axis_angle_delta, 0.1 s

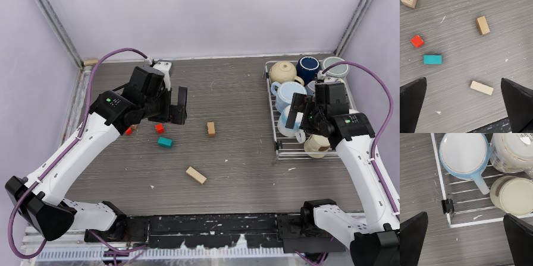R 261 -288 214, 67 -7 -74, -20 -98 -9, 89. L 280 113 270, 64 -30 -71, -29 -95 13, 89. Camera -178 0 942, 50 3 -87, -1 -100 -5

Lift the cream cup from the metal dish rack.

right position: -0.8 -3.2 -0.6; rotation: -0.70 -0.47 0.54 4.1
